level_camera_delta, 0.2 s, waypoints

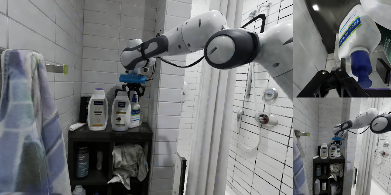R -70 100 868, 4 94 35, -99 1 10, 55. Camera 269, 1 9 100, 100 -8 0

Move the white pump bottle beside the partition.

R501500498500500501461
